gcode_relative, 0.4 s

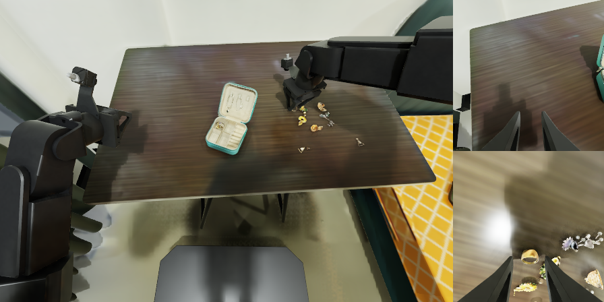R 657 -183 18, 1 1 -100, 42 -91 0, 35. L 518 266 126, 79 -21 -57, -26 -97 0, 24. Base. Camera 218 26 486, 50 0 -86, 1 -100 0

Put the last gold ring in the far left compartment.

T1 G91 G1 X0.6 Y-0.5 Z-3.0 A0.0 B0.0 C0.0 S36.7
T2 G91 G1 X0.0 Y0.0 Z0.0 A0.0 B0.0 C0.0 S24.3
